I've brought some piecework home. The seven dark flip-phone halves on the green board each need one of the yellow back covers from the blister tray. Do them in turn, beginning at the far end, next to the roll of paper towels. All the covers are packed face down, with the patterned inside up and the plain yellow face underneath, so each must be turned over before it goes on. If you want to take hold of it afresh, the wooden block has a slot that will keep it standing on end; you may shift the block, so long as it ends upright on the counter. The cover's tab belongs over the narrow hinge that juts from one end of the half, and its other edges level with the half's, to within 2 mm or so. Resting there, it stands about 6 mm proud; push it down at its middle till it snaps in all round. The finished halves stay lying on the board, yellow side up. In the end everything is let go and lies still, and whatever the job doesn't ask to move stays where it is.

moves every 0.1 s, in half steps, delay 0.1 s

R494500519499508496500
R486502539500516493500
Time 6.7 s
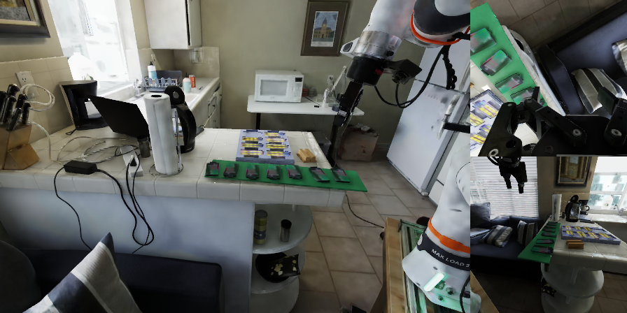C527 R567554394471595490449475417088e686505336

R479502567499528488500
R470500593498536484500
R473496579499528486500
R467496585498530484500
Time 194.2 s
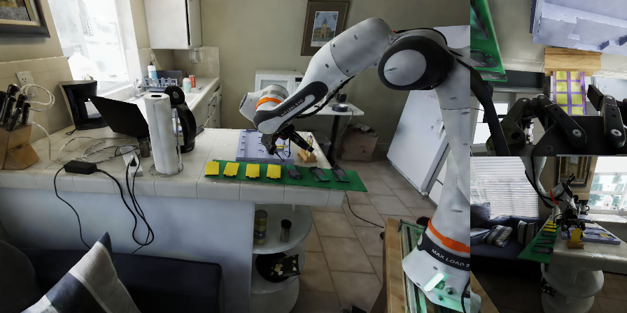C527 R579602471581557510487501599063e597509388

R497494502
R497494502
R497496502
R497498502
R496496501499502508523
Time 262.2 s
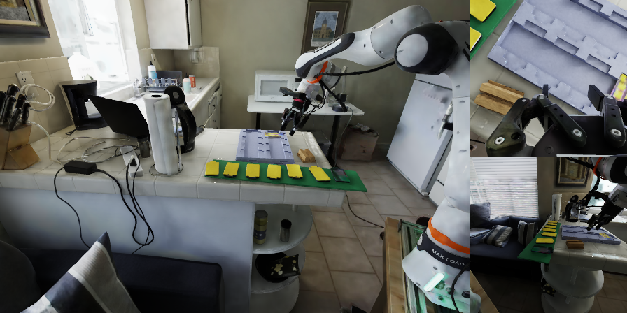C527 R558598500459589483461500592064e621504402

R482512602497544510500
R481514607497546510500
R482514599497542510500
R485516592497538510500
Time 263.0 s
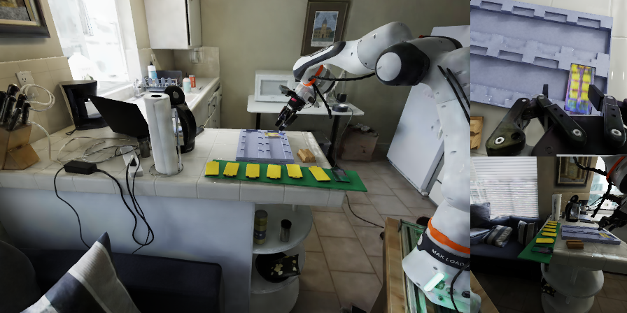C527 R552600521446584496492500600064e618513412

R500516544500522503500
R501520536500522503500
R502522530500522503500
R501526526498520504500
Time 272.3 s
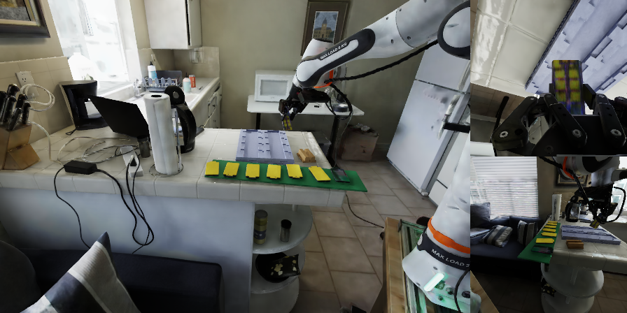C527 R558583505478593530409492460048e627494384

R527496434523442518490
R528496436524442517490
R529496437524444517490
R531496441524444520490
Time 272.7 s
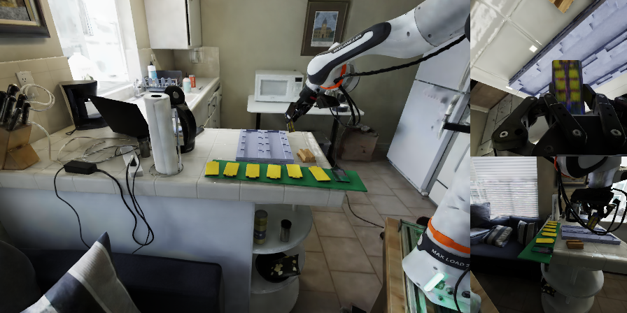C527 R561583496459587528427487433048e635491376

R534496444522444521490
R534498444520444520490
R531498443518444522490
R526498444516444523490
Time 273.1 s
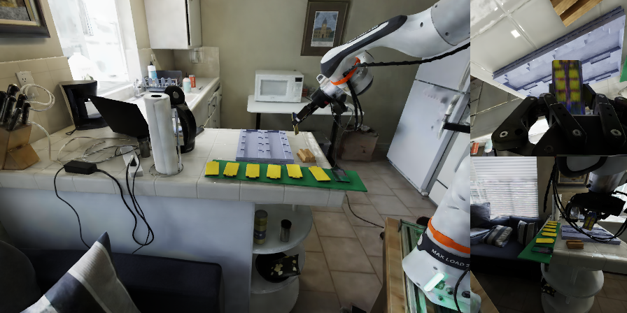C527 R565583490445580523445486417048e639490372

R526500447515444524490
R525502450513446525490
R525506455511446526490
R525508460511446526490
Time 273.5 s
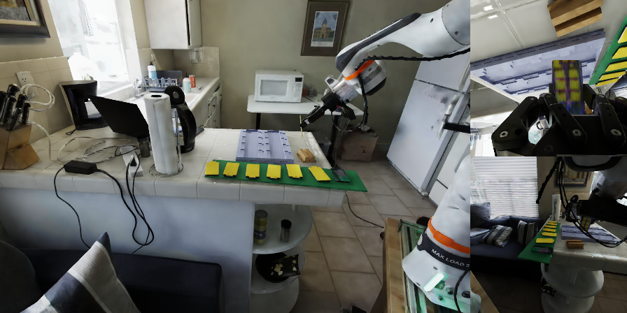C527 R570583482430571506475484405048e643490372

R524514468509448526490
R522520482508452524490
R515528494507462520490
R510534503507474513490
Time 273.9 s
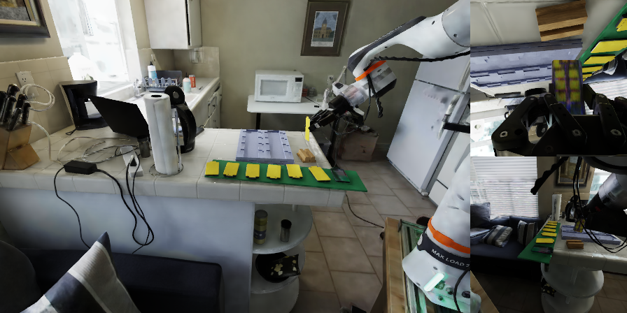C527 R575583474421561488502483401048e643490375

R505534506506482508490
R500528507506488505490
R502524506508494504490
R504520505508496504490
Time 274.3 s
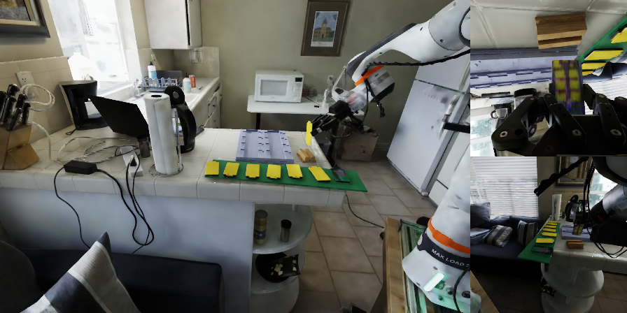C527 R576588473421558481511483402048e640491380

R505520504505498504490
R506522501505498504490
R504518499505498504490
R503516500505498504490
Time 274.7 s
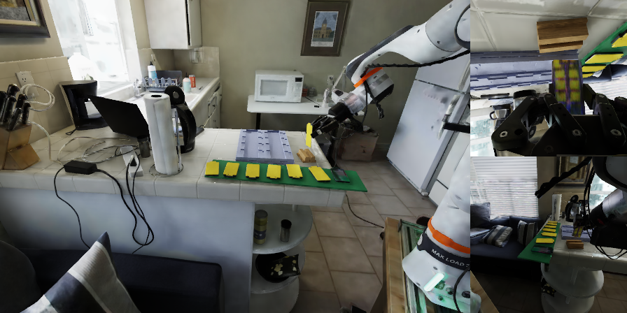C527 R576590473421558481511484402048e639492381

R503510500505498504490
R503508500506500505490
R503508500506500505490
R503508500506500505490
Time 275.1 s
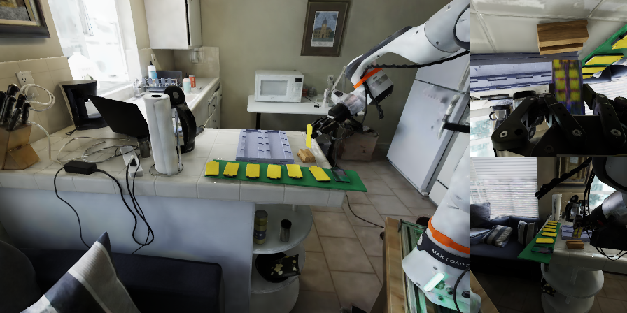C527 R576590473421558481512484402048e639492382

R503508500
R500506500
R498504501
R496502501
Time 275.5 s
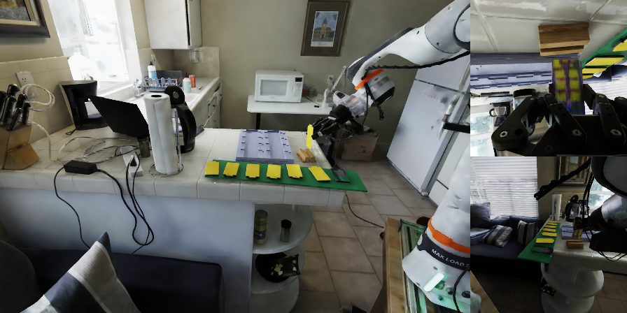C527 R577591473420557482512486402048e639492382

R496502501
hold
hold
hold
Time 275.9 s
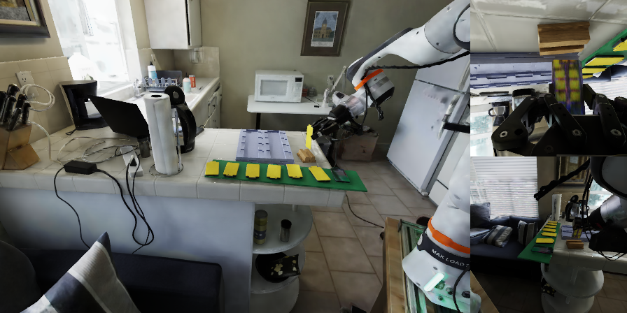C527 R576591473420556482513486402048e639492382

hold
hold
hold
hold
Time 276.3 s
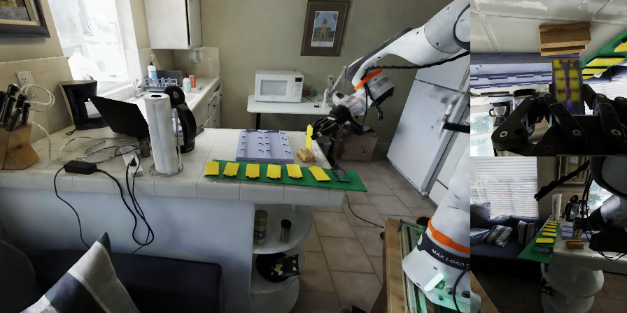C527 R577591473420557482512487402048e639492382

hold
R501508502499504498490
R502516503499510498490
R501522502499510498490
R502524499500506500490
R500524497
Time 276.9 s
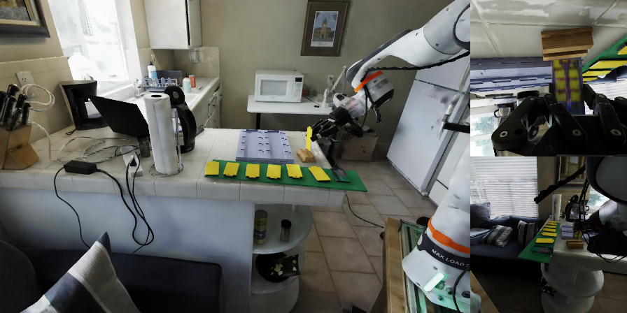C527 R577594474419557485508486401048e639492382

R499526498
R500528500
R500530500
R500528500
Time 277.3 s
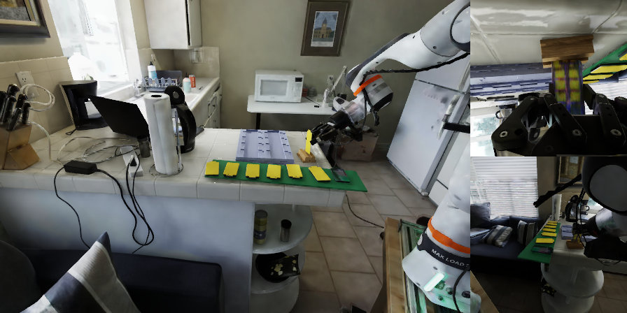C527 R577597474419557486507486401048e638492383

R503530500
R503528500
R504522499509500499490
R505518496514500499490
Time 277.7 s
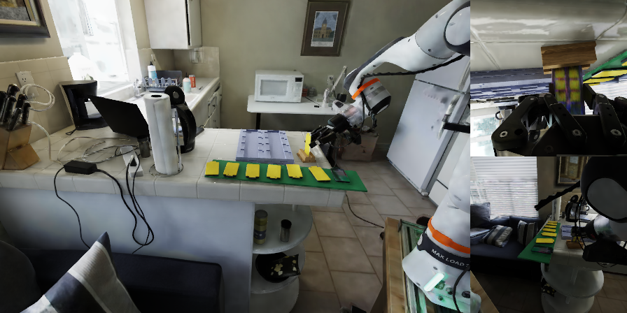C527 R576601473419557486507487401048e637493385

R504512492523500501490
R505512489527500500490
R505510489522500499490
R504510492515500497490
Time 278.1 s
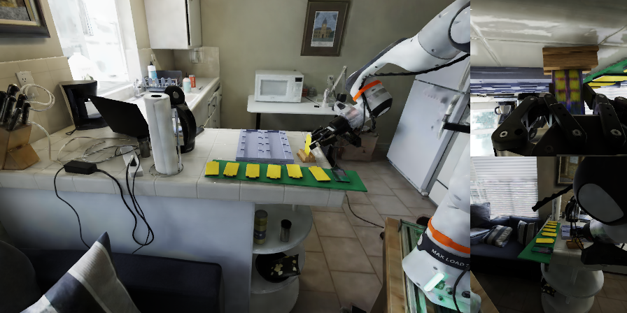C527 R577601473418556491508495400048e638492383

R504508495508500497490
R503508498505500496490
R503508498
R503508498
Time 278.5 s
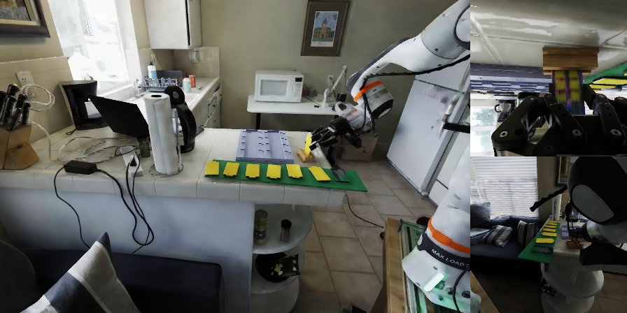C527 R577602472418557493508499400048e639492382

R503506498
R503506498
R504506499
R504506499
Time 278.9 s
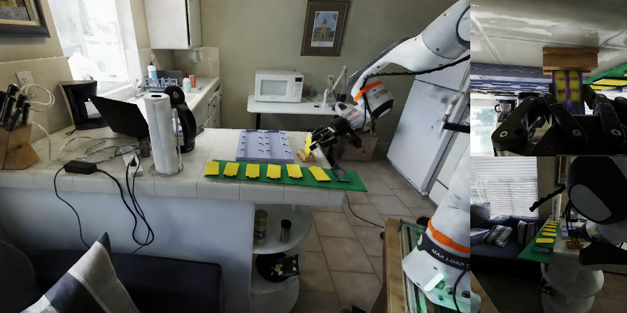C527 R577602472418557494508500400048e639492381

R504506499
R504506499
R503502500
R500498500
R500498500500500500515
R500498500500500500515
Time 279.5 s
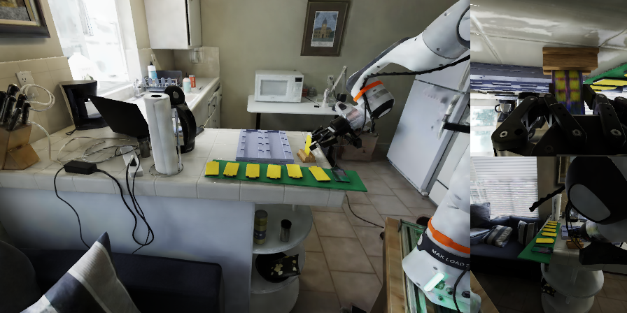C527 R577602472418557494507500400048e639492381

R500498500500500500515
R499496498500498500508
R496490498
R494488499
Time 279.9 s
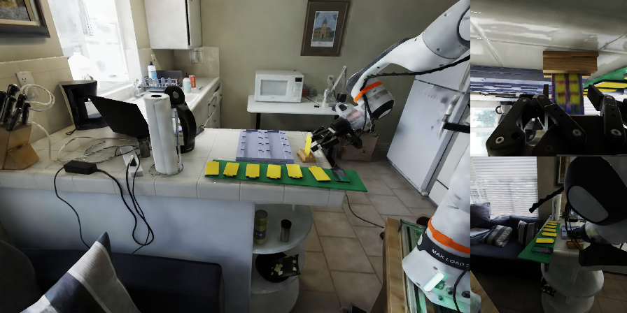C527 R577603472419558495507500400063e639492381

R496488501
R498488501
R500488503
R501490502
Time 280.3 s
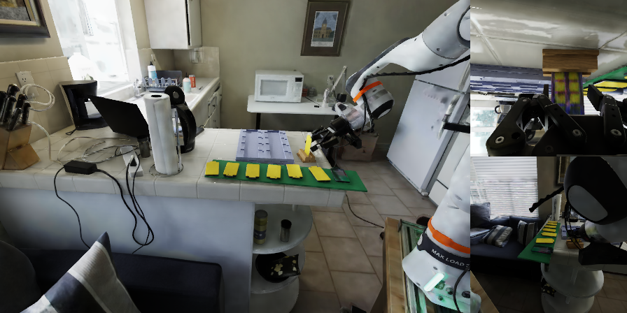C527 R577602472419558495507501400063e639492381

R500494500
R503494498499500491523
R505494496498500480523
R507488500499502464519
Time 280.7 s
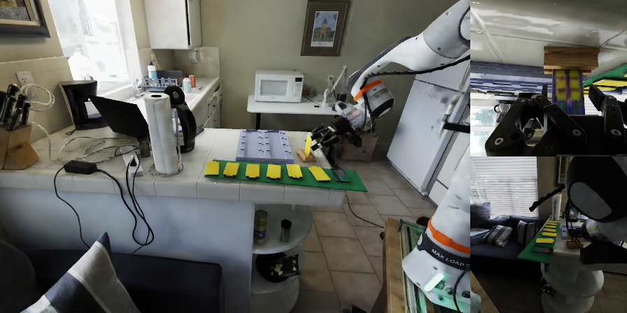C527 R577601472420559494508501400071e640491380

R507482503503504453510
R502478503504504448500
R498476501506504447500
R497478502505506445500
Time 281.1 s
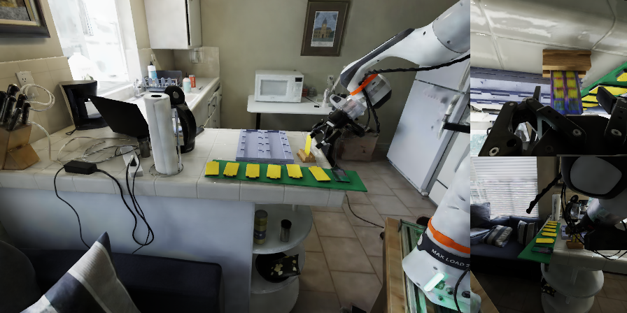C527 R579600472433574493510500401085e642490375

R496482505506506444500
R495486506508508445500
R490488507508508445500
R489492508508506445500
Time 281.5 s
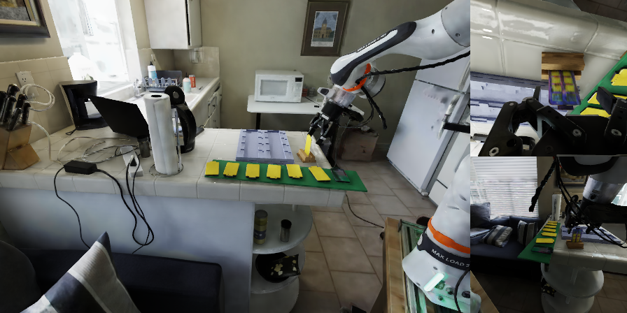C527 R580596471461592495510499401085e643489371

R486494508508506445500
R485498506505506445500
R483502507502506444500
R481508508502506444500
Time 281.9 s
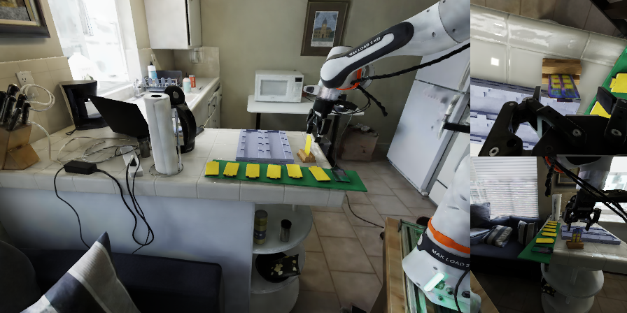C527 R579594471488599500510501400085e640490371

R479512512504506443500
R479516512504504443500
R477518512504504443500
R477520512504504443500
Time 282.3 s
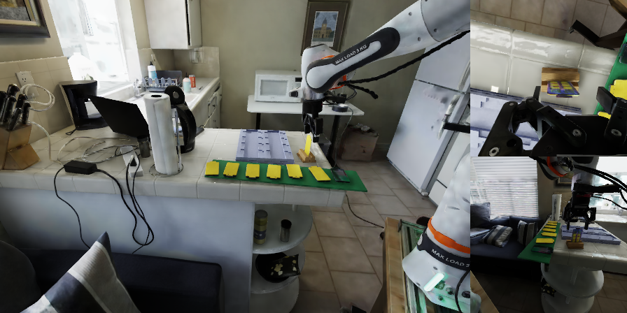C527 R579594471513599502509501400085e634490374

R478522514504506443500
R479524512505506442500
R479528512505504442500
R481530511505504442500
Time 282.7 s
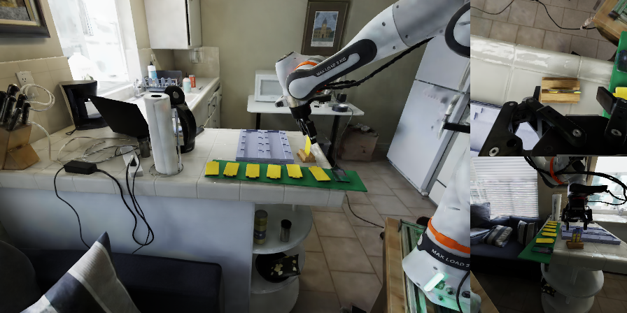C527 R578595471545589505509501400085e622495382

R483532510504504443500
R485534511504504443500
R487534509504504443500
R486530508502504459500
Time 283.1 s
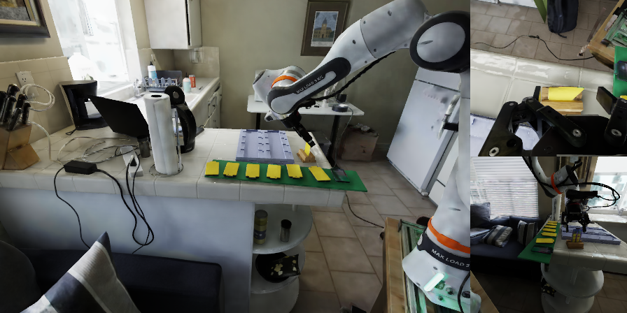C527 R579597471569572507509500400085e610501388

R486528508503504463481
R490524507503504463481
R495522506503504466485
R495526504503502466495
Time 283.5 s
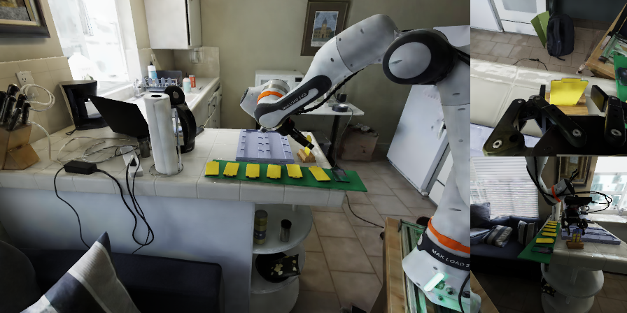C527 R579599472582556507509500400069e600509392

R497528502503502466500
R495524504502502476500
R492522503502502486500
R491516501501502494500
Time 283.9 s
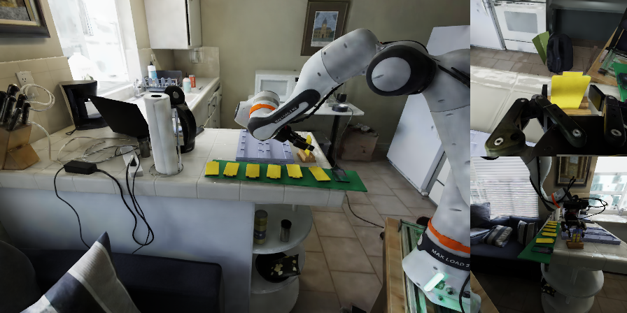C527 R580601472589544508509500400066e594514394

R493510500
R492510499
R493512497
R493514497
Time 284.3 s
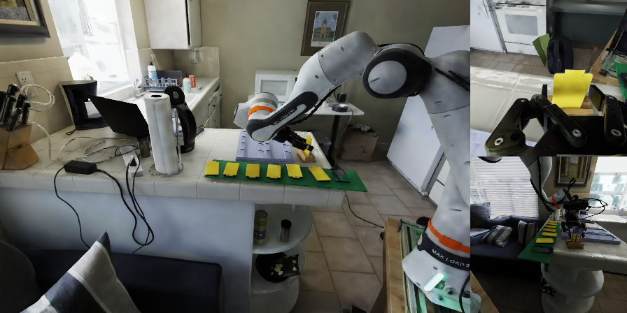C527 R580601473590542508509501400066e593516395

R495514496
R496510495
R496506495
R496502495
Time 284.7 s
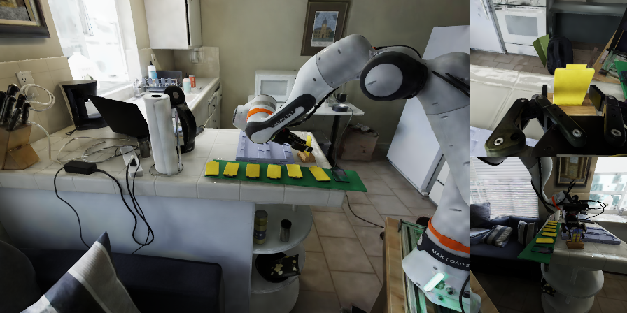C527 R579603473591541508509501400066e592517396

R496500495
R499500496
R499500496
R502500496
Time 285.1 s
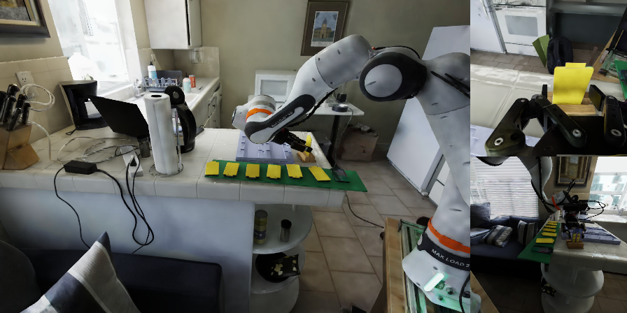C527 R579603473591541508509501400066e592518396

hold
hold
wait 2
R500500500499504496494
R500500500497506492494
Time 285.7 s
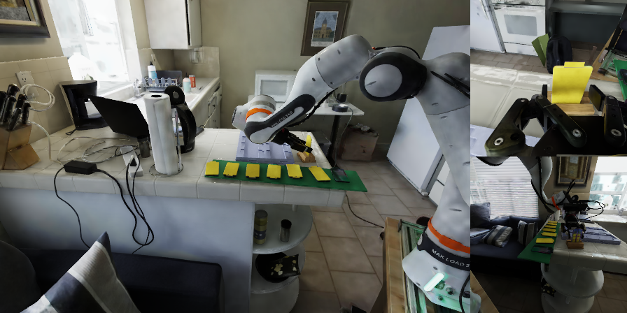C527 R579603472591541507508500400065e592518396

R497502502498506494460
R494506505499504496460
R495508506499502496460
R495508506498500497460
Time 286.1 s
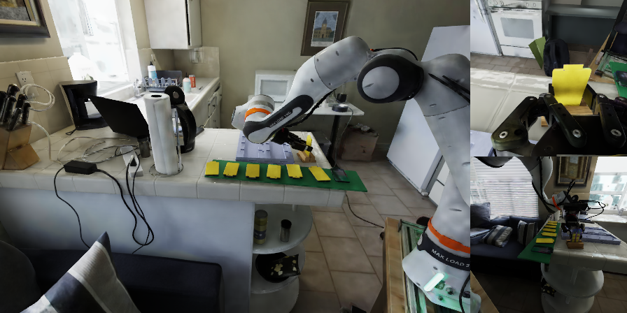C527 R579602472592540505505500400049e591519396

R496508505499500498460
R496508505499498498460
R496508505
R497508507
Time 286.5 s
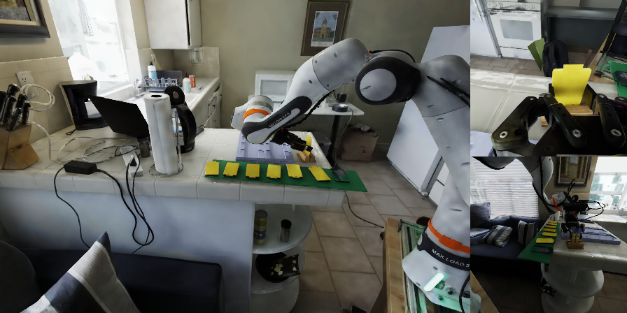C527 R579602472592538504504500400049e590520397

R497508507
R497508507
R497486507
R497464507
R498432504
R500402503
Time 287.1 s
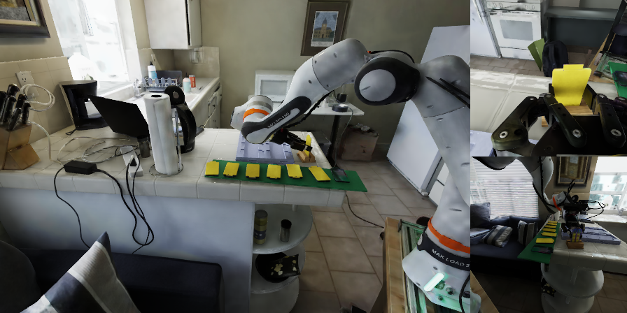C527 R579601472592538504504500400049e590520397

R506400498499490508490
R514410492499482516490
R527424476497472527490
R539440462496464532490
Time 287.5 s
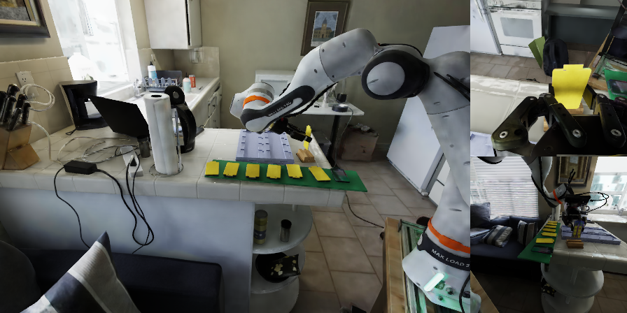C527 R577591473590543505506499400049e594515394

R550454447492458537490
R561466437492454540490
R566480431490454541490
R569490428489454543490
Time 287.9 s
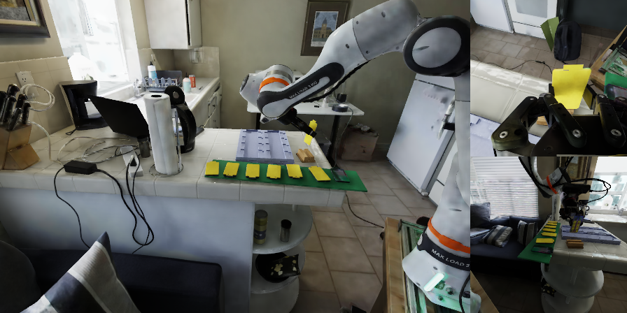C527 R579585469579560517522499402049e609501385

R569502428486454542490
R565510426483454542490
R561518424480454544490
R556522423477454544490
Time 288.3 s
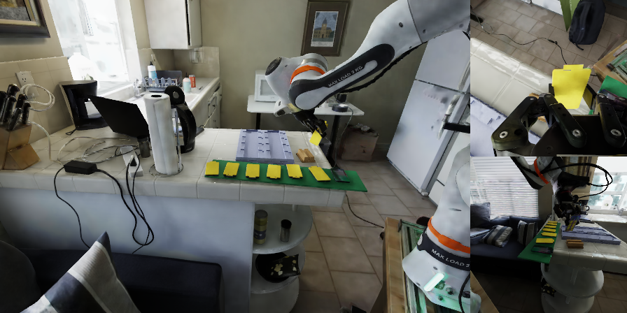C527 R584584462561575526541499409049e629491372

R552526425476456542490
R550530425474456543490
R544532427473456541490
R539534428472456540490
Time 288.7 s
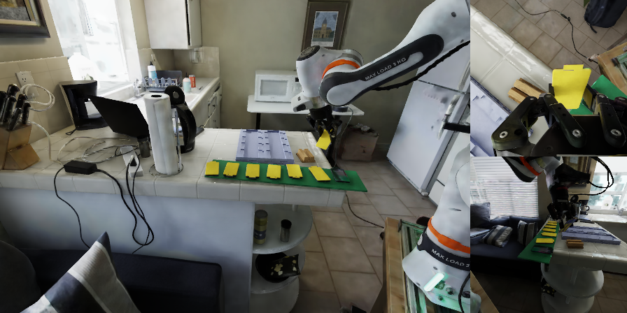C527 R590586456540588526557498418049e647489361

R532536428469454539490
R525536425468454538490
R517538424467454536490
R511540423465454537490
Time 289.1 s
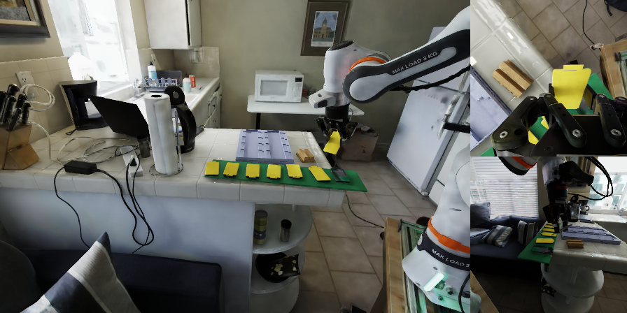C527 R595589450521596517571497430049e661491355

R506542422464454536490
R504542423463454534490
R500542424462454532490
R497542421459454529490
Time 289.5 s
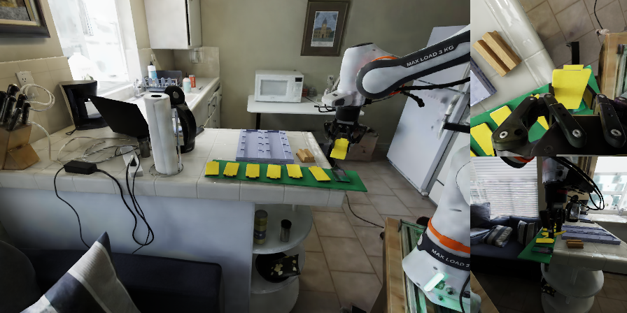C527 R598593443505600502583497445049e671494354

R498542418457454526490
R496540419458456523490
R494530433468466518490
R494526440472470515490
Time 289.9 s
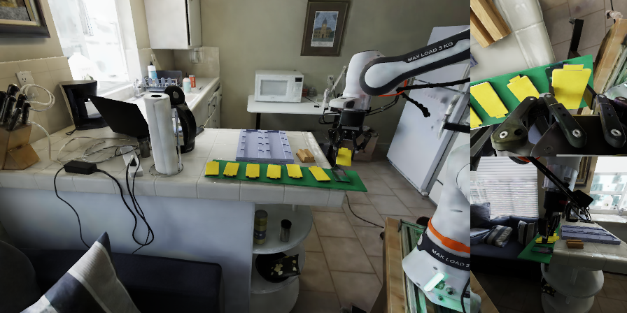C527 R599598435495598483592498461049e675495358

R493524446475472513490
R494524450475472510490
R495522455477474509490
R493518463480480507490
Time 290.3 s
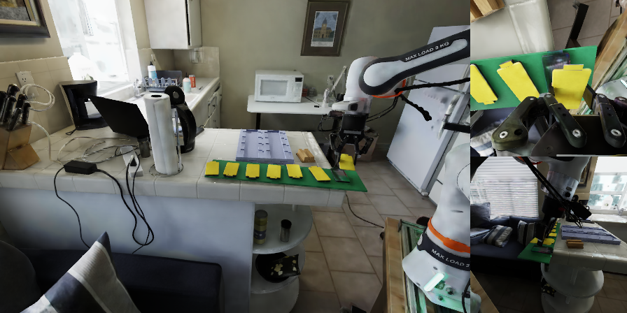C527 R599600430493596472596499471049e676496361

R494516465482482506490
R494516465482482506490
R496518464482480506490
R496518464482480506490
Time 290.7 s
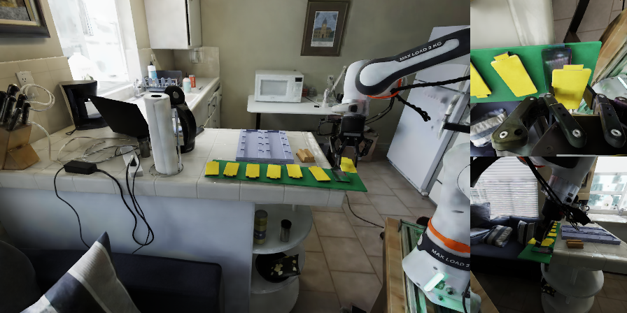C527 R599601428493593465597498477049e674495364

R497516468486484505490
R496512474489488505490
R495508476492490506490
R495506476494492505490
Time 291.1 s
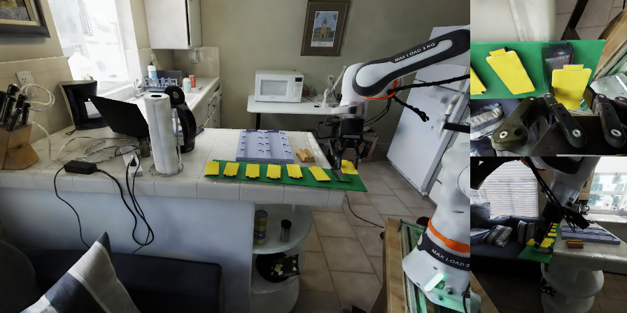C527 R599603426494592461598498481049e673495366

R495506476494492505490
R497508475494492505490
R496508478494492505490
R497506482495496504490
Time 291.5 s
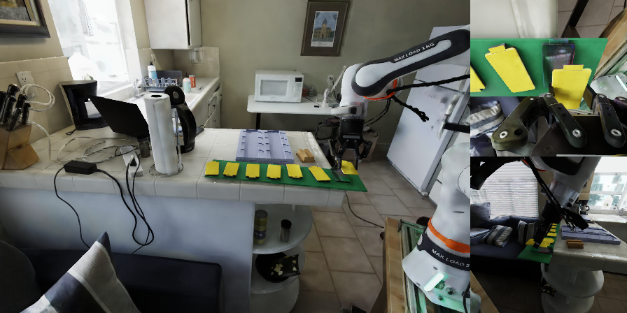C527 R598603425494591460599499483049e673495366

R498504487
R499504491
R501502494
hold
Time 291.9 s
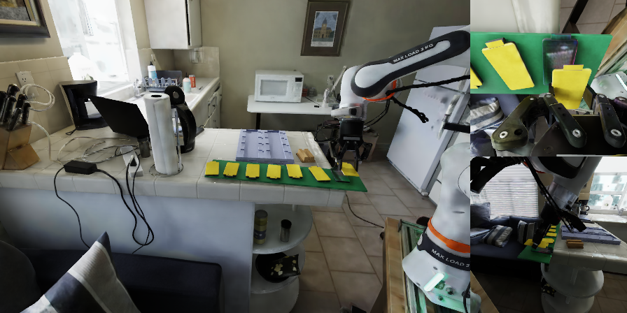C527 R598604424494590458599499485049e673495367

hold
hold
hold
hold
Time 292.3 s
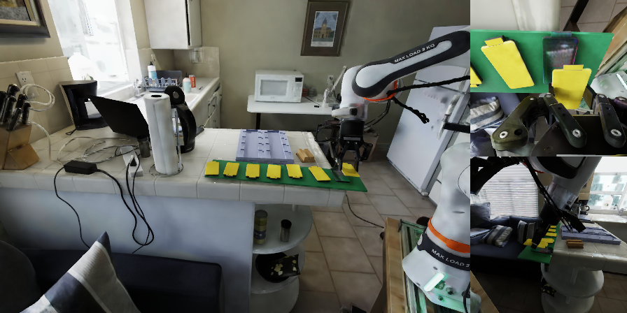C527 R598603423494590457599500485048e673495367

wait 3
R494506519503500498490
R489508530505502496490
R487510537505502496490
R487516537505500496490
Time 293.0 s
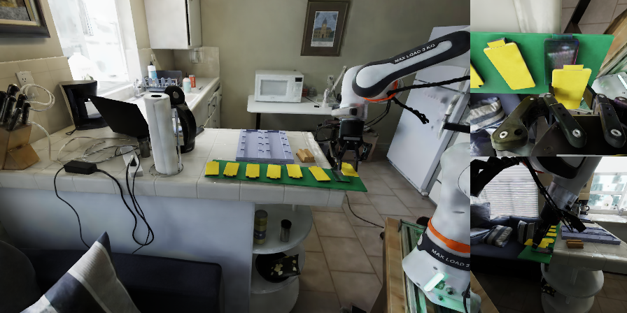C527 R598604424493591458599501484048e673495367

R487518534504500495490
R488520528
R490520527
R490514524
